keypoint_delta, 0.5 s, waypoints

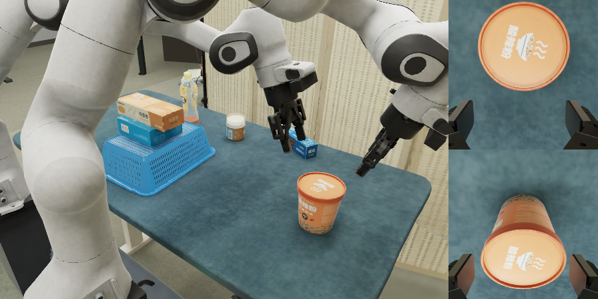R 315 411 665, -31 93 21, -57 0 -82, 73. L 174 411 766, 30 93 -22, -57 -1 -82, 72. Camera 626, 0 49 87, 100 1 0

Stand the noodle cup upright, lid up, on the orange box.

R490579502504500503499499496 L504580493496499496502499503
